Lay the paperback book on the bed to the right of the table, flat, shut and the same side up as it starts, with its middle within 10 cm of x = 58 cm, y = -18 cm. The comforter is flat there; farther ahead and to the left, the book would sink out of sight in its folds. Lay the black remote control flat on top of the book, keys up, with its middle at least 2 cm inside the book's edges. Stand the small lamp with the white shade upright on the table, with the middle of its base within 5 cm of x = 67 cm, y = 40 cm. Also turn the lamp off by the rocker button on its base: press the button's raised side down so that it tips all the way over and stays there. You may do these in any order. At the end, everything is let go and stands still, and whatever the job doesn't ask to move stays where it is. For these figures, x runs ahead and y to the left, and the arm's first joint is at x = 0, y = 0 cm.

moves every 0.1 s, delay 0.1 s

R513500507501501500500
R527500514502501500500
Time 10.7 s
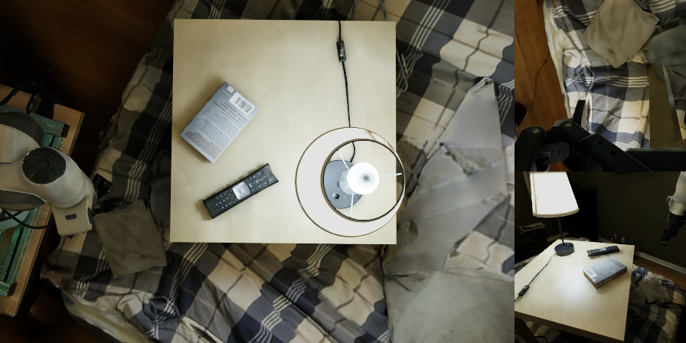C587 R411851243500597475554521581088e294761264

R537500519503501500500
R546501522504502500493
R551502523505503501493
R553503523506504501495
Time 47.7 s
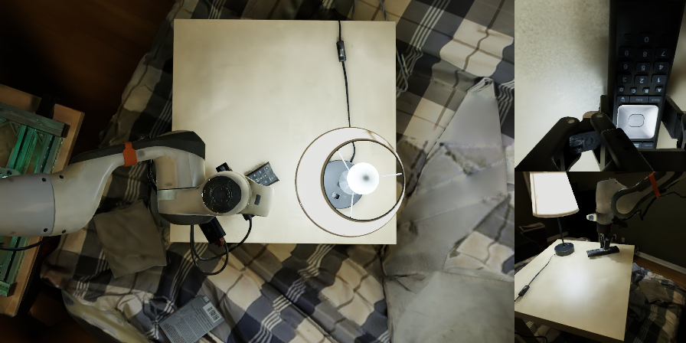C587 R495865258506600504449500586049e376763246

R502504501
R501504501
R501504501
R500504501
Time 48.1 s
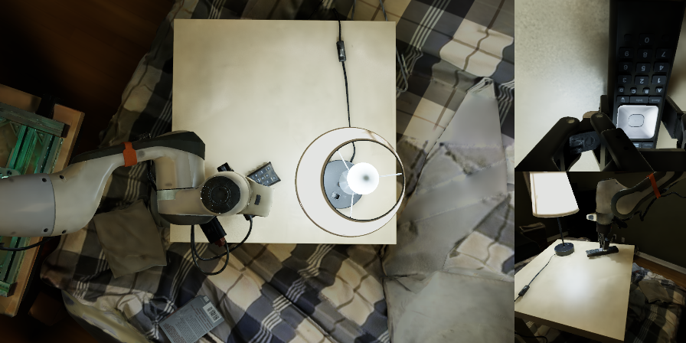C587 R496865258508600504449500586049e376763246

R499490500
R498476499
R497463499
R495449498
R494453499
R492462500
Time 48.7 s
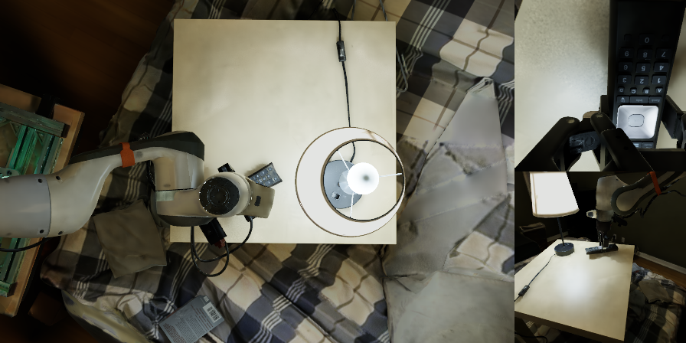C587 R496861258509599504449501586049e375762246

R492474501
R493483501500499503490
R494487501500499503490
R494487501500500503490
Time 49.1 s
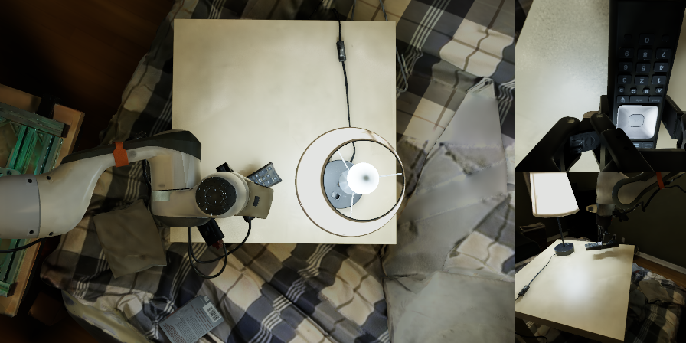C587 R496856258510599504449501586049e373761246

R495487500
R496489500
R497493500
R498498501
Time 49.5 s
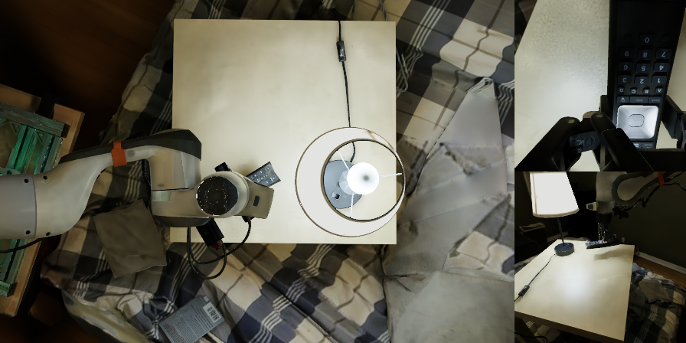C587 R495853258508600504449500586049e372761246

hold
R500503501
R500503501
R500503501
R500503501
R500503501
R500503500
R500503500
R501502500
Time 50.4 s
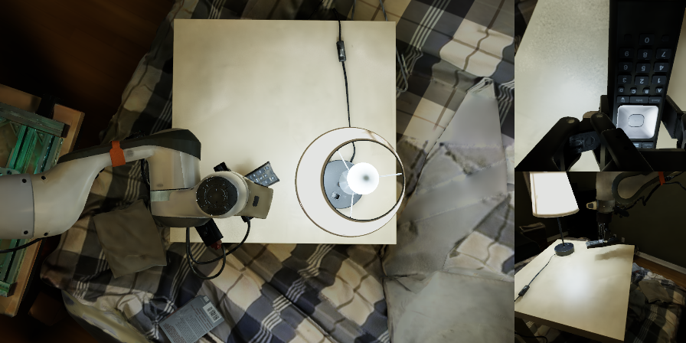C587 R494852258507600504449500586049e372761246

hold
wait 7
R495498487
R489497473
R488497473
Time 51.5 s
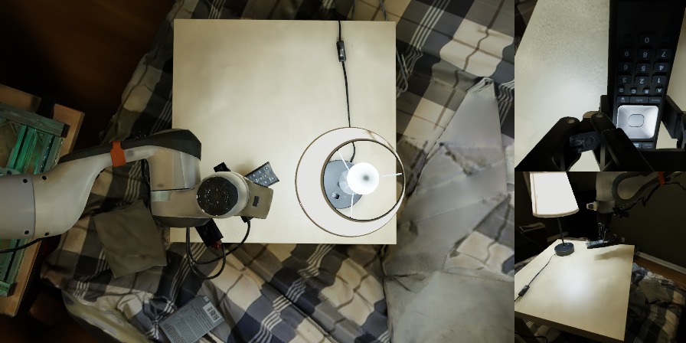C587 R494853257507600504449500586049e372761246

R482496465
R477494461
R472494457
R474494464
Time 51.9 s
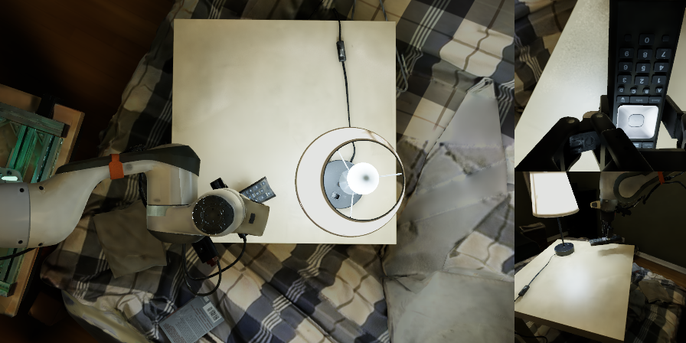C587 R492853247506600504450500586049e370759244

R473494463
R473494462
R471494459
R475495465
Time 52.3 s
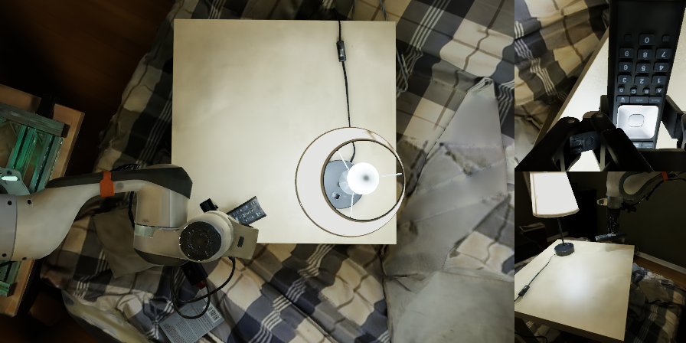C587 R486852236506600504450500587049e365757241

R475496464
R474497463
R473498459
R478499469
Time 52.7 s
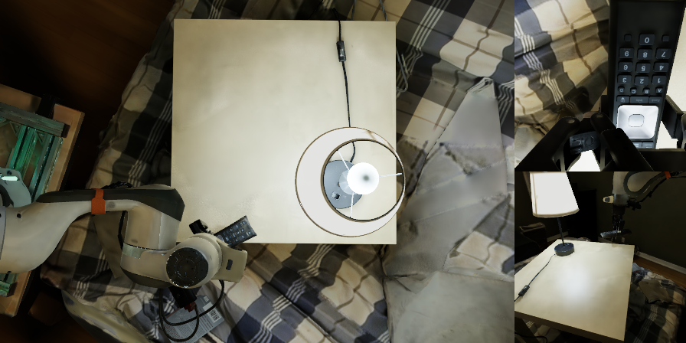C587 R481851225506600504450500587049e361756239

R478503468
R478507468
R478509467
R477514463
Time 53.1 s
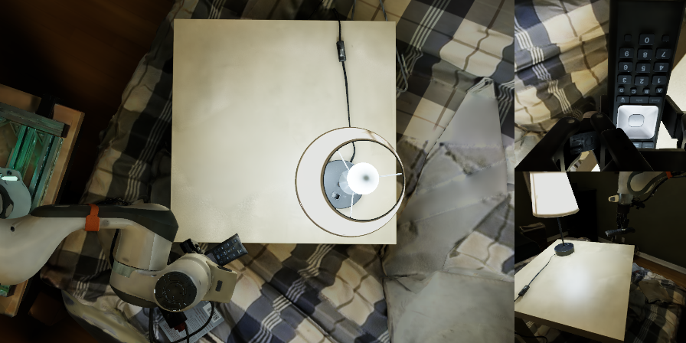C587 R476853215506600504450500587049e358755238

R477518462
R479518467
R480523468
R482527470
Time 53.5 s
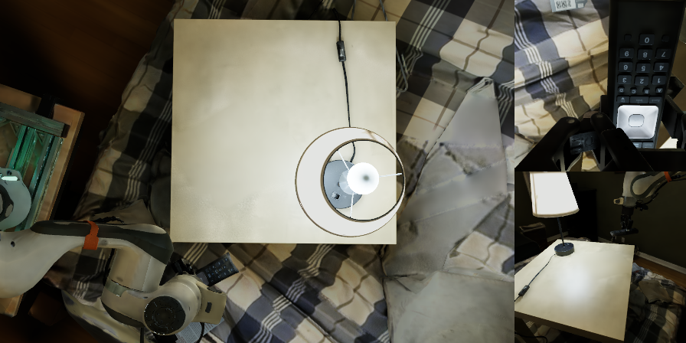C587 R471858203506600504450500587049e358755236

R485528472
R487533473
R489537473
R491538474
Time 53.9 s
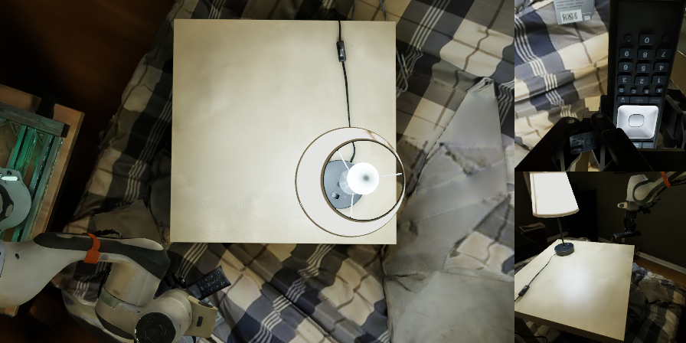C587 R466866195507600504450500587049e358756233

R491541475
R492543475
R493545476
R494546477
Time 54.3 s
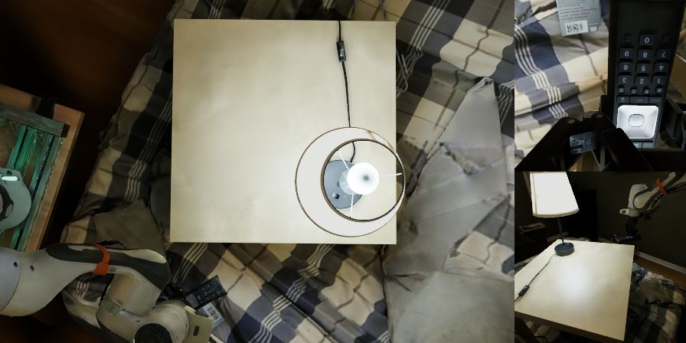C587 R464878188507600504450500587049e363758230

R494547478
R495548479
R496536484
R497537485
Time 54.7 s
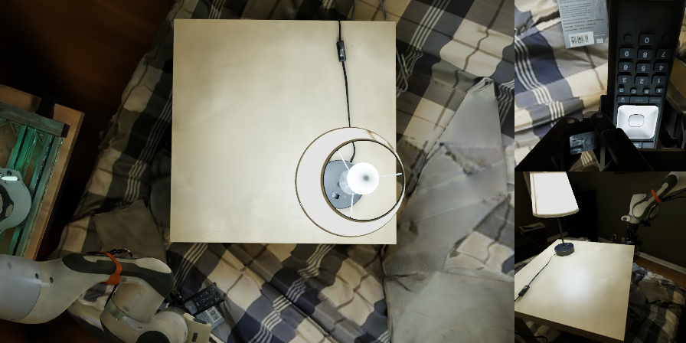C587 R462892182507600504450500587049e369762226

R498537485
R499542484
R500536486
R501539486
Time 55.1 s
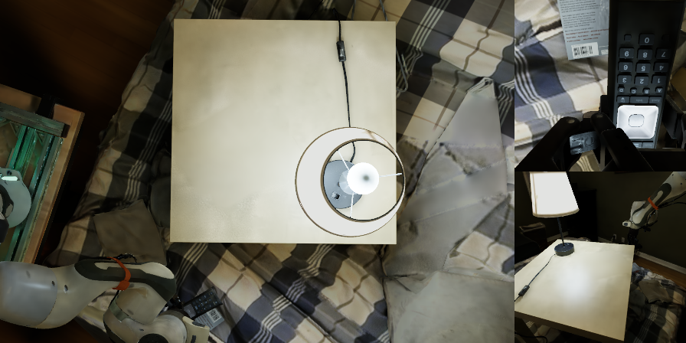C587 R460903178507600504450500587049e374766223

R502540485
R503544483
R504537485
R504539484
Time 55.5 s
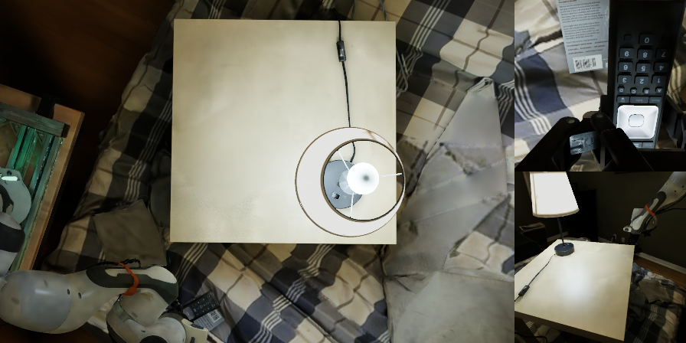C587 R458914175506600504450500587049e379772219

R505541484
R505545483
R505538485
R505540485
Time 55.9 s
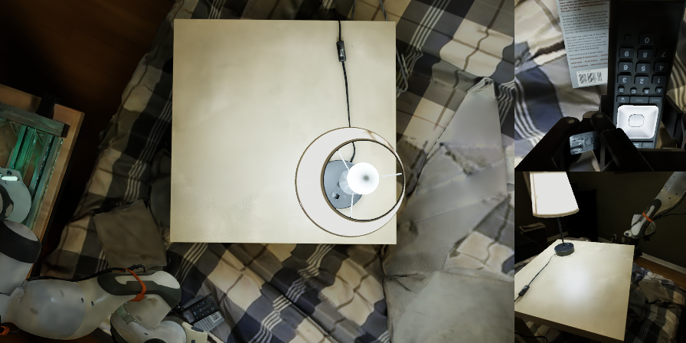C587 R457925170506600504450500587049e384778214

R505542484
R505545483
R505539485
R505541485
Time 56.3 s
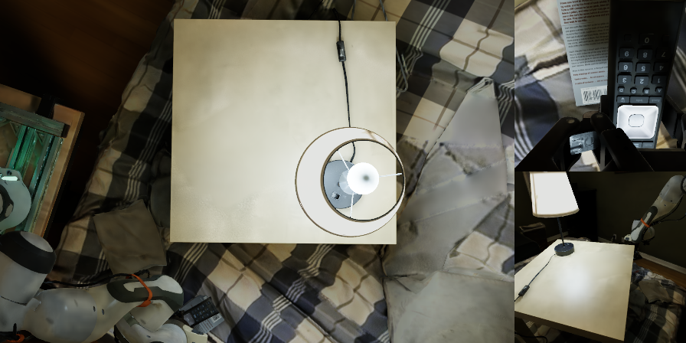C587 R456937166506600504450500587049e388787209

R505543485
R505545485
R505537488
R506535490
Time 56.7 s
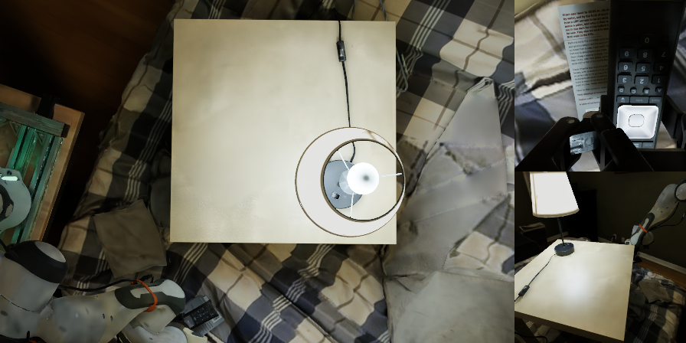C587 R455948163506600504450500587049e391795204

R507532493
R508529495
R508526496
R507521496
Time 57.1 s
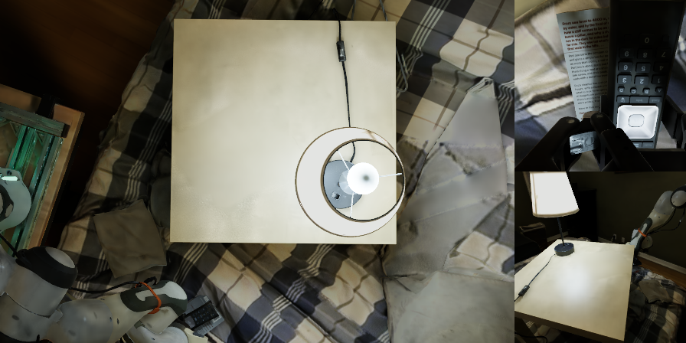C587 R455957161506600504450500587049e393803201

R506517497
R506514497
R505513498
R505513498
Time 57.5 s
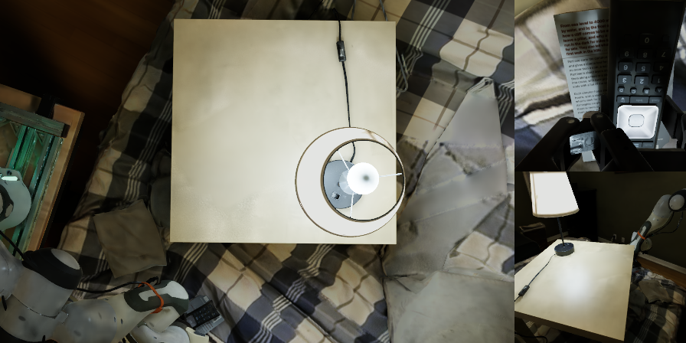C587 R455962161506600504450500587049e394807200

R505513498
R505513498
R505510499
R504507499
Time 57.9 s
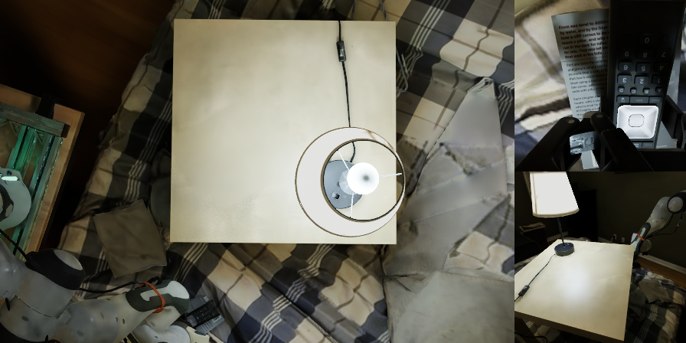C587 R455964160506600504450500587049e395810200

R504504499
R504503499
R504502499
R504502499
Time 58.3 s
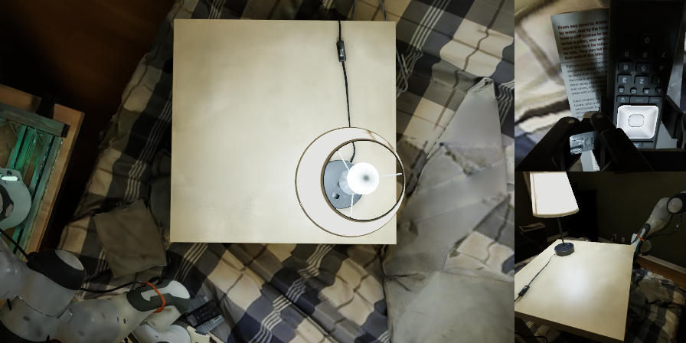C587 R456965160506600504450500587049e395811200

R503502499
R501502499
R500502499
hold
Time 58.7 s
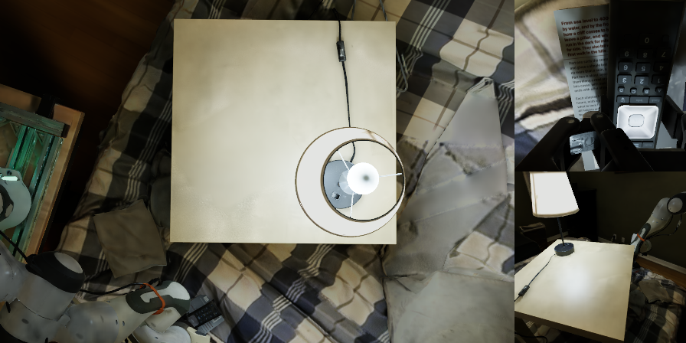C587 R456966160507600505449500586049e394811198

hold
hold
hold
R500501500500500500527
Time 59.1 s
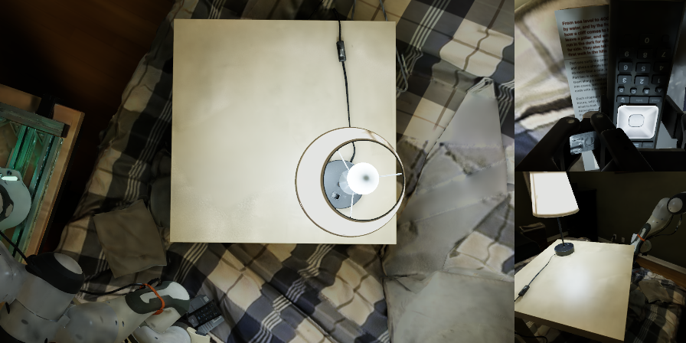C587 R456966160507600505449500586049e394811198

R500501500500500500527
R500501500500500500527
R500500500500500500520
R500500501500500500512
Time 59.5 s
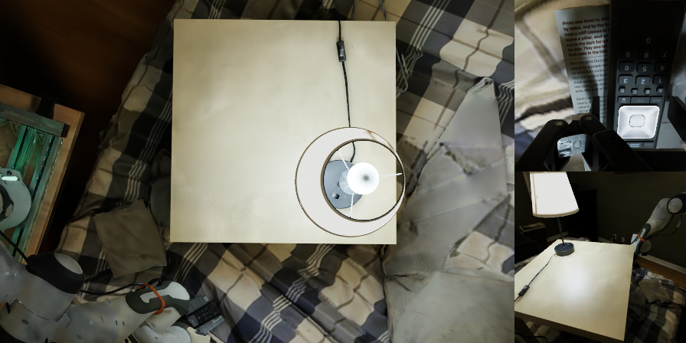C587 R457966160508600504449500586068e394812198

R500499501
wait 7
R499485500
R499472500
R500449505501500499500
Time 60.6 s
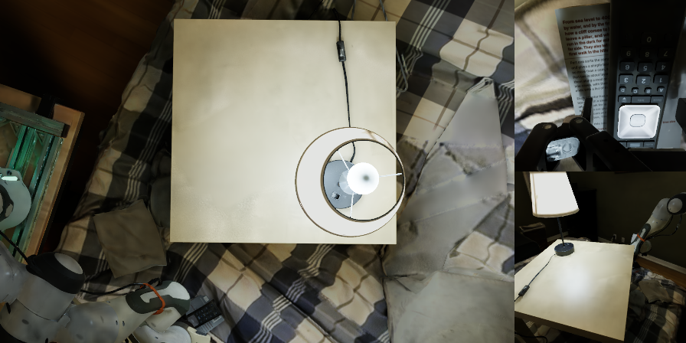C587 R457966160508600504449500586076e394811198

R499429511502500499500
R498417525505501497494
R492433525506501499494
R489433533508502498494
